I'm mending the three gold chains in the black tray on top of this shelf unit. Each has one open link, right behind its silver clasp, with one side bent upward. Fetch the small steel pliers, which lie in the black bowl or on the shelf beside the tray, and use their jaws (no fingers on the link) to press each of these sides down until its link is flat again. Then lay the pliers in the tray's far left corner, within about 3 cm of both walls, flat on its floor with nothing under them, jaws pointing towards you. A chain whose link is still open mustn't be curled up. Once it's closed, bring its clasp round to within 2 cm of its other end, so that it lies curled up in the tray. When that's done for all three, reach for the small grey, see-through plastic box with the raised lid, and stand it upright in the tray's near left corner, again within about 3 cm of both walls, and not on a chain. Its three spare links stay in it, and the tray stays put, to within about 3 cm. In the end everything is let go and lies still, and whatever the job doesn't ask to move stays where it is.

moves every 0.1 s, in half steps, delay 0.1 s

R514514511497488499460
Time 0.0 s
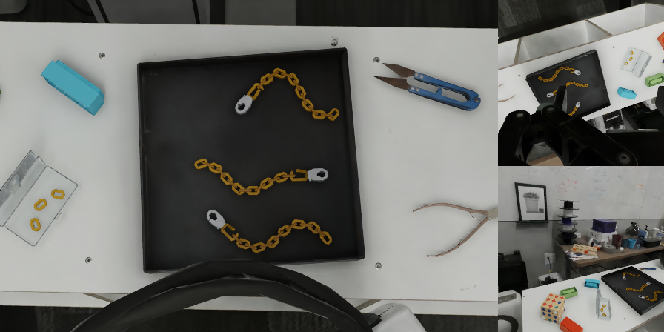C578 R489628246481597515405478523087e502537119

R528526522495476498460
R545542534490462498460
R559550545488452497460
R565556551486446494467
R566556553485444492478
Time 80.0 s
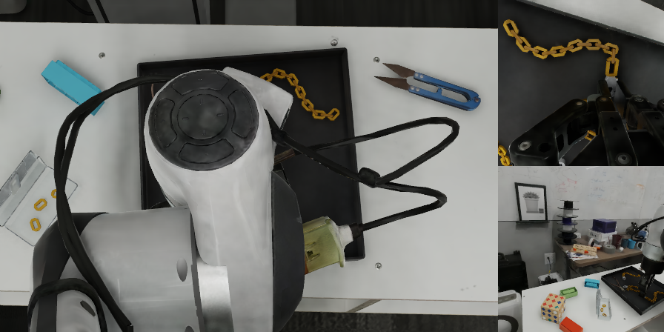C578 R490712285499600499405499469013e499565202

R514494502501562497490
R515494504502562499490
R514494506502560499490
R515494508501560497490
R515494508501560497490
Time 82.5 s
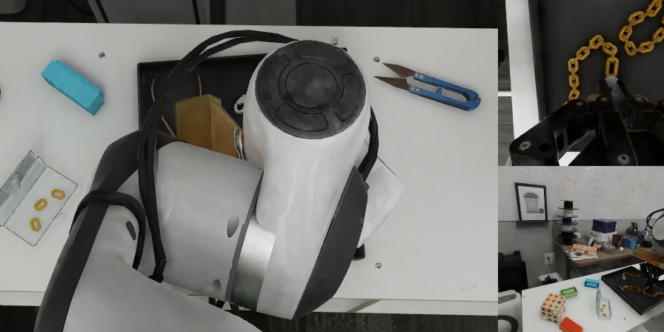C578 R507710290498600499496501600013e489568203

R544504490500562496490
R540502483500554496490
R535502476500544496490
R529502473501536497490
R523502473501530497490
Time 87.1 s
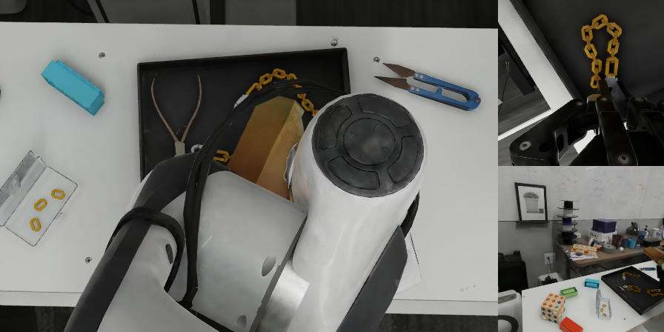C578 R516711281500600500543500590013e487566201

hold
hold
hold
hold
hold
R500498500500500500514
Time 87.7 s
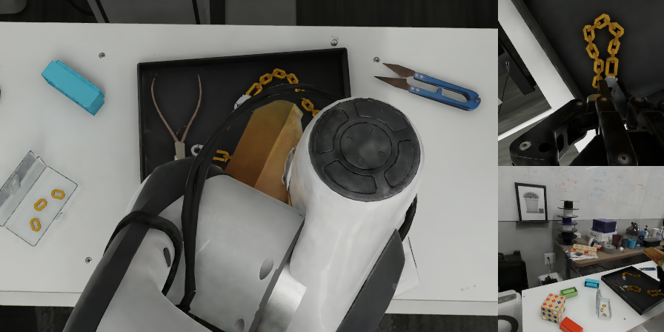C578 R516711281500600500543500590013e487566201

R500498500500500500511
R500498500500500500511
hold
hold
hold
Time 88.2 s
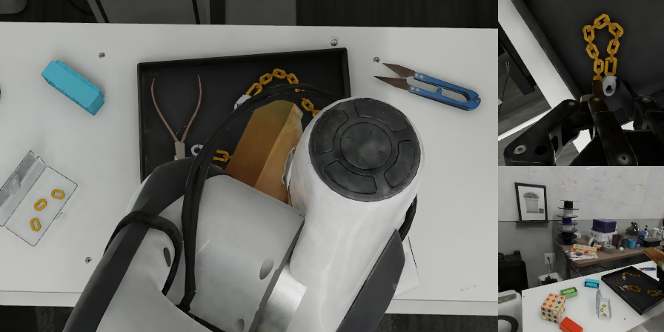C578 R516711281500600500543500590024e487565201

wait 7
R502476499500494500500
R501454497500488500500
R492452511498472501500
R485458520497456499500
R479474530496446500500
R476488543495442498500
R473498551495440498500
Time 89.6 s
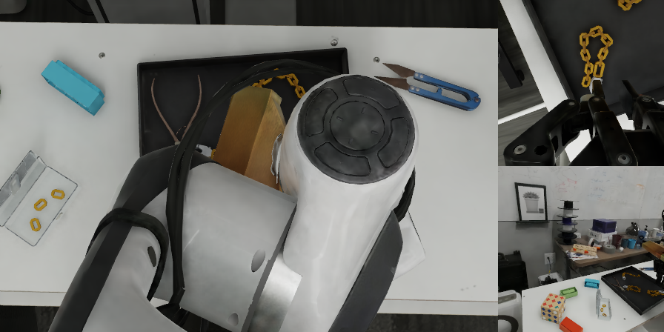C578 R513704285500600502527498596024e487563198

R474504557495438498500
R479512561495438498500
R481518562495438498500
R484520563493438499500
R485520565493438499500
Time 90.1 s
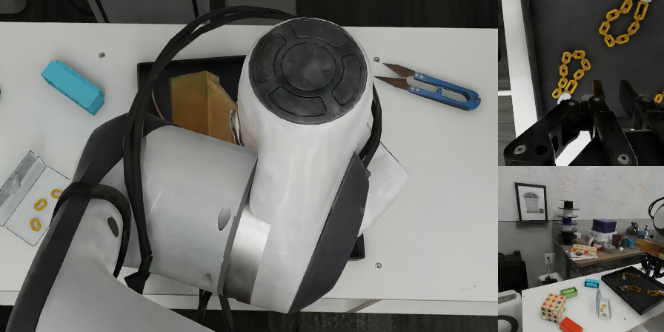C578 R506702294499600502492497600024e487565200

R483520566495438498500
R484520568495438498500
R483520566494438496500
R480520565494438496500
R482522564495438498500
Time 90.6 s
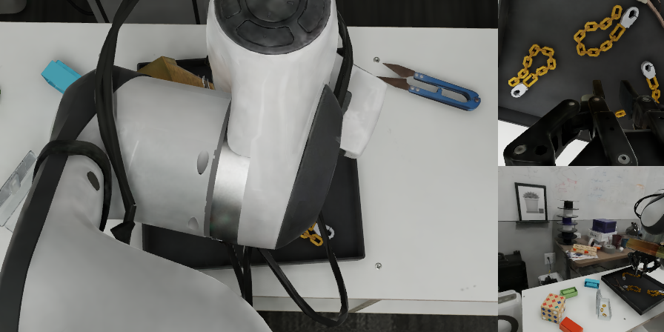C578 R500702304499600502458498591024e488570205

R485522561495442498500
R493522550495454498500
R499524543495460498500
R500526538496462495500
R502526532496464495500
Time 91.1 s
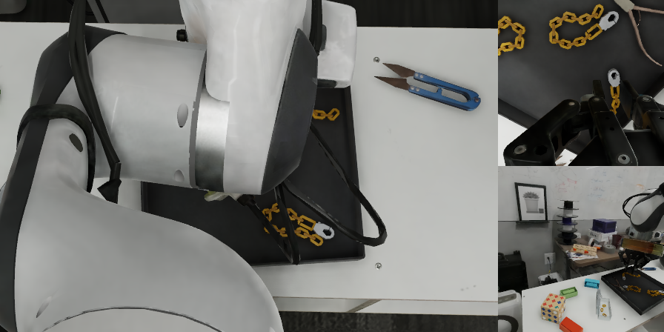C578 R495702312499600502434498575024e489576208

R502526528495470498500
R506530522495476498500
R510534515495480498500
R514538511495482498500
R512538507495482498500
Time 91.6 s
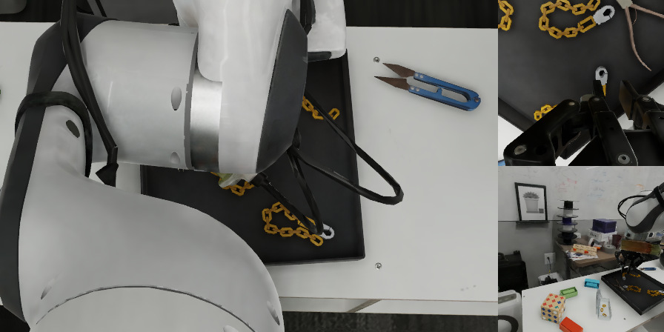C578 R494704316499600502424498565024e490579210

R512532507495486498500
R512526507496488497500
R512520507496492497500
R512518507496492497500
R512518507496494497500
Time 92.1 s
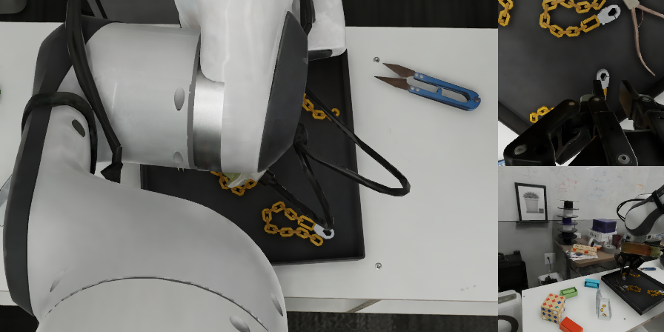C578 R494706316499600501422498562024e490581212

R512518506496494497500
R511518504496494497500
R508514503
R504506503
hold
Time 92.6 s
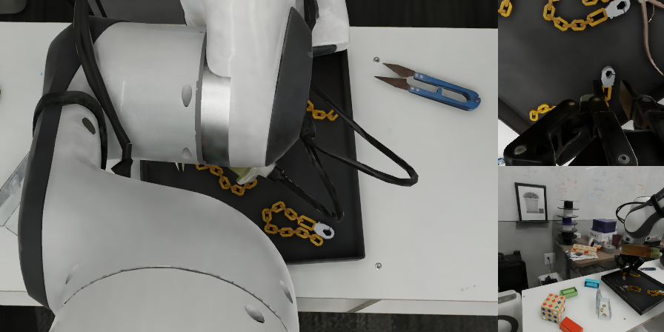C578 R495709317500600500420500560024e491583213

R497496499
R497496499
R498498496
R500498496
R500498496
R500498496
R500498496
R500498496
R500498496
R500498496
R500498496
R500498496
R500498496
R500498496
R500498496
R501498497
